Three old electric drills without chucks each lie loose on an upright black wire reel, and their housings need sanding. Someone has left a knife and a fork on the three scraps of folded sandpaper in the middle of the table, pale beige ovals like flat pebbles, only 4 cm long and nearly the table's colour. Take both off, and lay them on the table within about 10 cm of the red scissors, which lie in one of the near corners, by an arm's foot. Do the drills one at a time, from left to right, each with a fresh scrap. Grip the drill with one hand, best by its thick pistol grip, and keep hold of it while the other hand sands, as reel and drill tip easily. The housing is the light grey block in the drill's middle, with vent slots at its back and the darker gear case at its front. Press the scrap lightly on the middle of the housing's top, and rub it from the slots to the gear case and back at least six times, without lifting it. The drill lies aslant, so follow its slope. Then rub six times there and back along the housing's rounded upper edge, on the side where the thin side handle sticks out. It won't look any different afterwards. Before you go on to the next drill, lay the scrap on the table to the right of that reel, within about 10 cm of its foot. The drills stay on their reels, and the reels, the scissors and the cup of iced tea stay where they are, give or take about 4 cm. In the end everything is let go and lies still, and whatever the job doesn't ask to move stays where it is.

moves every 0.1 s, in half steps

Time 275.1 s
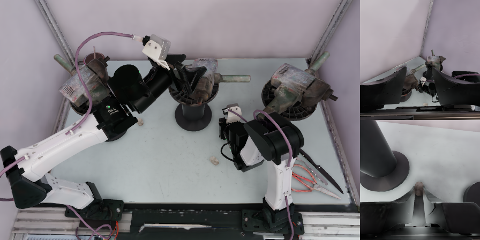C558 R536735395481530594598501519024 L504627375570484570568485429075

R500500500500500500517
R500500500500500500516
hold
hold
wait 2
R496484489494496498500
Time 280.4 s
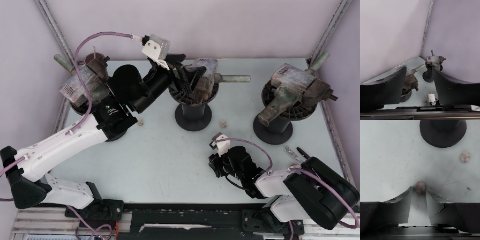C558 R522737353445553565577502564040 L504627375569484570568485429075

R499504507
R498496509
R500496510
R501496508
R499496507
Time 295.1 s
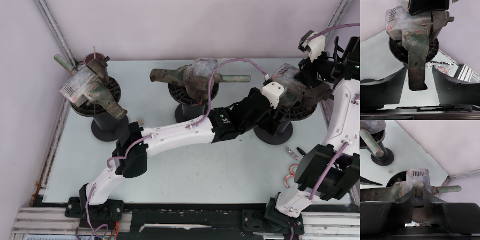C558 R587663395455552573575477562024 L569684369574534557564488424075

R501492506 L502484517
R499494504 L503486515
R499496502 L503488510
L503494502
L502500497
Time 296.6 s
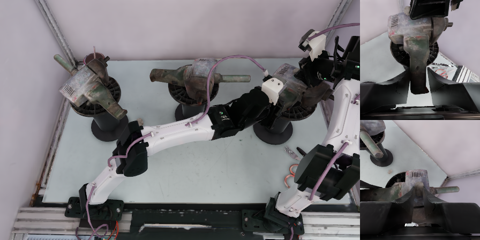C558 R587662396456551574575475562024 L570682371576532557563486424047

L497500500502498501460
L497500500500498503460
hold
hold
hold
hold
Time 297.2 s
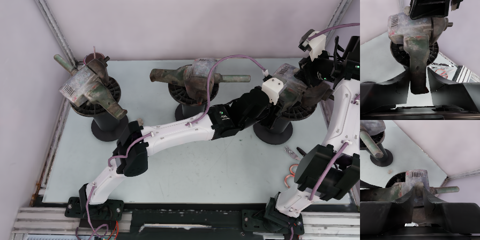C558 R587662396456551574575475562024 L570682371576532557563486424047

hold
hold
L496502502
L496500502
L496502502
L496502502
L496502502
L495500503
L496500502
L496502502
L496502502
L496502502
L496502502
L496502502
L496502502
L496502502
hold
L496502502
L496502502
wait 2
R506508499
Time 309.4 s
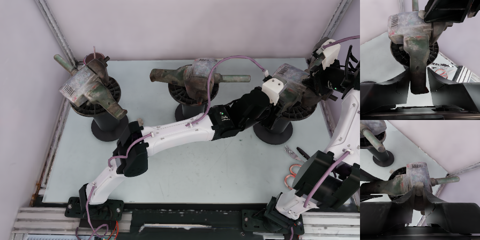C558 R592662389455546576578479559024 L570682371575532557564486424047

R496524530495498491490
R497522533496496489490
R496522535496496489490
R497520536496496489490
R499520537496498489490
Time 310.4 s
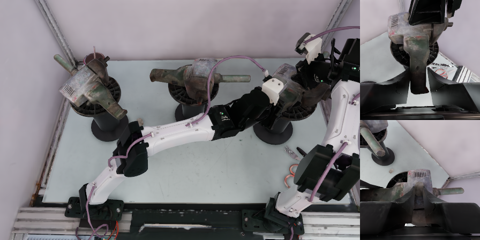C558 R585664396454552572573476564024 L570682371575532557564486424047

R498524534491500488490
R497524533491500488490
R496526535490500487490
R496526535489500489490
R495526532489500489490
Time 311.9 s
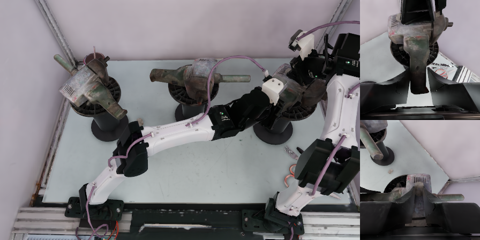C558 R583665399453553570571475566024 L570682371575532557564486424047

R536512480500510500490
R535512482499508502490
R535512482499508502490
R532512482499508504490
R527516485499506502490
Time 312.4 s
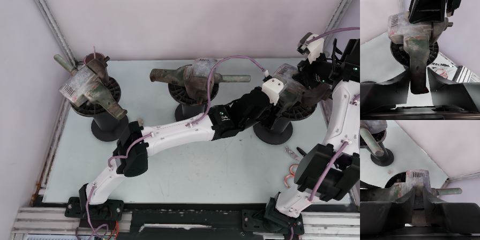C558 R587664396453549573573475563024 L570682371575532557564486424047

R527516485496508502490
R528516487496508502490
R531514484495510503490
R533514480495512503490
R535514479493512505490
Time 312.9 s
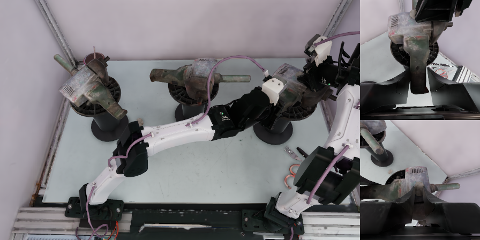C558 R590663393454547575575475561024 L570682371575532557564486424047

R530514478492512507490
R530514478492512507490
R526516477491510508490
R524516476491510508490
R524514476490510510490
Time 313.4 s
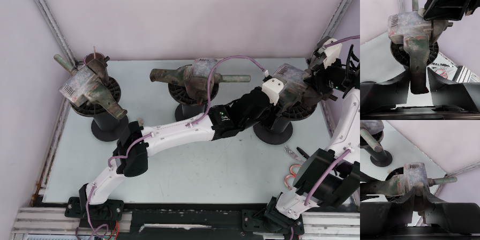C558 R594661390456545578579477558024 L570682371575532557564486424047

R524514476490510510490
R524514476490510510490
R513516487491506505490
R502518497492504501490
R495520506491502498490
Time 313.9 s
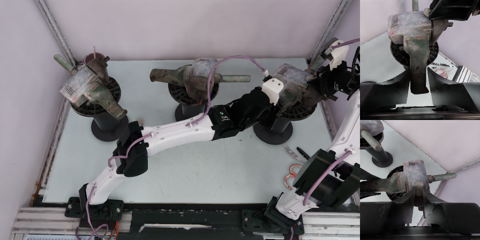C558 R596661388456544578580480556024 L570682371575532557564486424047

R490522513491500495490
R488524516492498494490
R485524522492498494490
R487524523492498494490
R492524527493498492490
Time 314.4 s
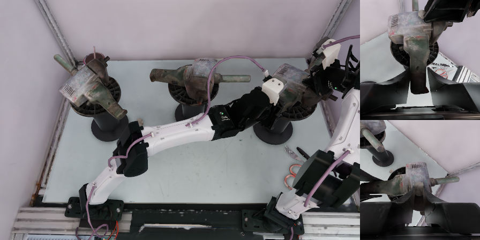C558 R592662389455547576578478559024 L570682371575532557564486424047

R493522528493498492490
R495522532495498491490
R497522533497496490490
R497520536497496490490
R499520537496496489490
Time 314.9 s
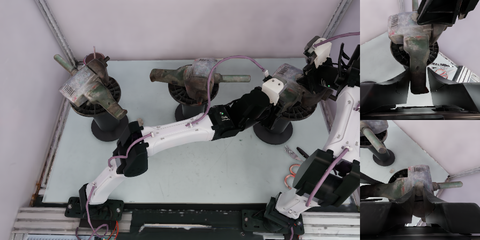C558 R588663392454549574575477562024 L570682371575532557564486424047

R497520539494498488490
R497522539494498488490
R497522536491500488490
R499522537491500488490
R496524538491500488490
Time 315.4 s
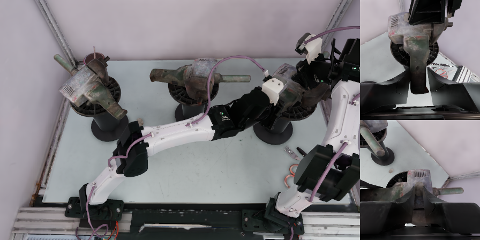C558 R586664395454552572573476564024 L570682371575532557564486424047

R496524535491500488490
R497524533491500488490
R498524534490500490490
R497524533489500489490
R495526532489500489490
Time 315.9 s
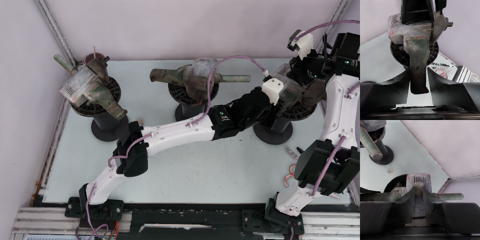C558 R582665400455556570570474566024 L570682371575532557564486424047

R494528531489500489490
R499526524490500490490
R512520514495502493490
R519518505497504498490
R524514499498504499490
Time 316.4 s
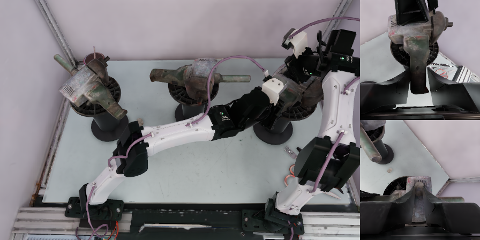C558 R581666401455558568569474567024 L570682371575532557564486424047

R526514493499504502490
R530512488500506503490
R534510483502508501490
R538510481502508501490
R538510481502508501490
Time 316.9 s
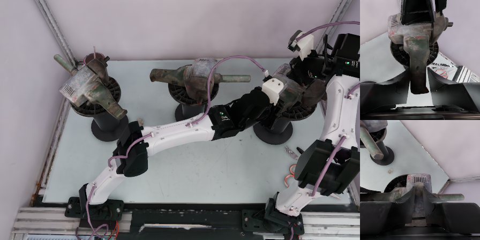C558 R583665399454554570571475566024 L570682371575532557564486424047

R536510483500508503490
R534512483500508503490
R535512482500508503490
R535512482500508503490
R530514488497508500490
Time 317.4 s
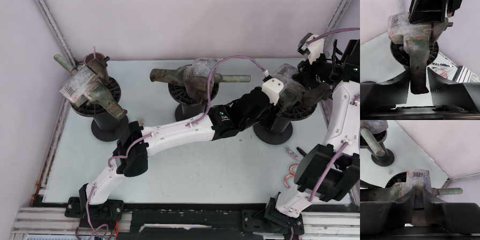C558 R587664395453549573573475564024 L570682371575532557564486424047

R530514488497508500490
R528514487494510501490
R532514482496510502490
R533512480495512503490
R532514479493512505490
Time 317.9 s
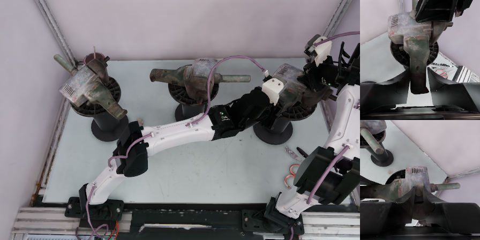C558 R589663393454547575575476561024 L570682371575532557564486424047

R532514479493512505490
R527514478492510507490
R529514477491510508490
R526514477491510508490
R524514476491510508490
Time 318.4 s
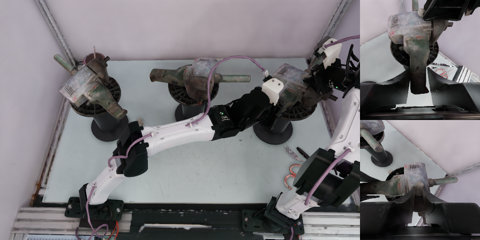C558 R594662390455545577578478558024 L570682371575532557564486424047

R525514474491512508490
R525514474491512508490
R513516487491506505490
R500520500490502503490
R491522511493498499490
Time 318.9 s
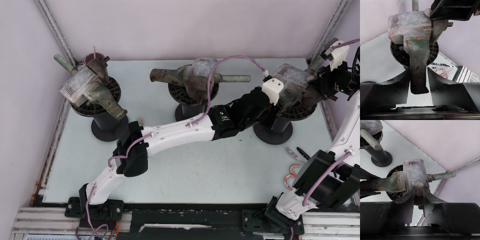C558 R596661387457545579581480555024 L570682371575532557564486424047

R490522515492498497490
R484524520492496497490
R479524527492494494490
R475526531492492494490
R472528536494490495490
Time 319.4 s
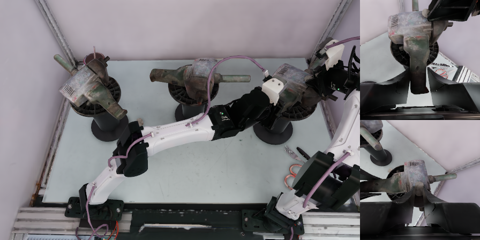C558 R593662389457547577579478558024 L570682371575532557564486424047

R477526538495490493490
R496522535496496492490
R498520534497498490490
R496520538496496489490
R496520538496496489490
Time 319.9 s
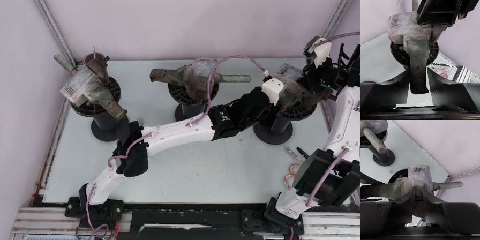C558 R588663392454549574575477562024 L570682371575532557564486424047

R497520539494498488490
R499520537494500488490
R499522537493500487490
R499522537491500488490
R499522537491500488490
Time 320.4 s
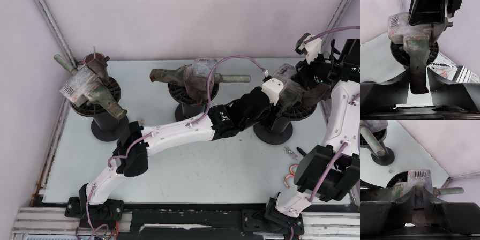C558 R585664396454552572573476564024 L570682371575532557564486424047

R497524536491500488490
R497524533491500488490
R495524532490500490490
R497526533489500489490
R497526533489500489490
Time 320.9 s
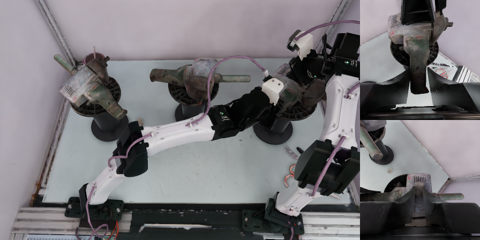C558 R582665400455556570570474566024 L570682371575532557564486424047

R495526532489500489490
R500526526490500490490
R509522515494502495490
R518518504497504498490
R524516499498504499490
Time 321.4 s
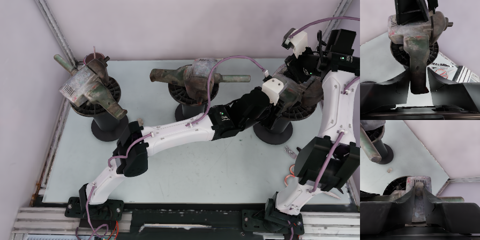C558 R581666401456558568569474567024 L570682371575532557564486424047

R525514491500504503490
R530512488
R534510483500506503490
R536510480500508503490
R535512479500508503490
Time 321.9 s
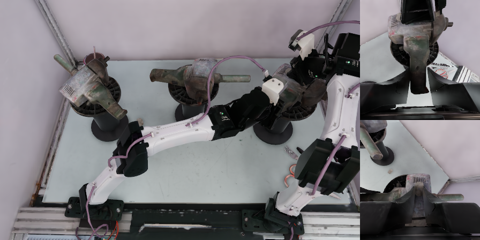C558 R583665399453553570571475566024 L570682371575532557564486424047

R535512479500508503490
R533512480499508502490
R532512482499508502490
R534512483499508502490
R527514488499508502490
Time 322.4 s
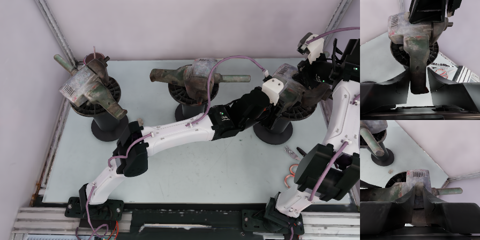C558 R586664396453550573573475564024 L570682371575532557564486424047

R528514487497508500490
R528514487496508502490
R531514484495510503490
R532512479495510503490
R530514478493510505490
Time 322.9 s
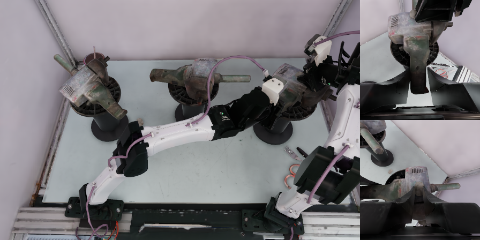C558 R589663393454548575575476562024 L570682371575532557564486424047

R530514478493512505490
R529514477492510507490
R526514477494510508490
R526514477493510509490
R524514476493510509490
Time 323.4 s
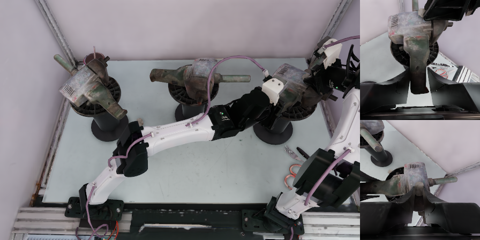C558 R594662390456545578579477558024 L570682371575532557564487424047

R526514477491512508490
R523514477493510509490
R511516489491506505490
R500520500490502503490
R490522510490498500490
